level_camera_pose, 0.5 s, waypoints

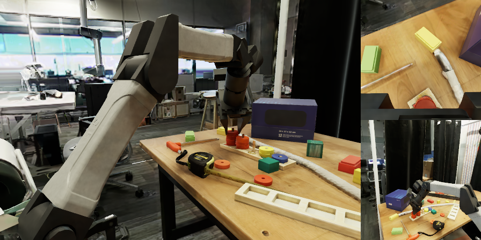R 150 178 679, 3 77 63, 100 -4 0, 32. Camera 234, 0 20 98, 100 2 0
R537544420503577563600496500032

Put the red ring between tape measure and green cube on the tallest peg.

R538544421503577564600496500018
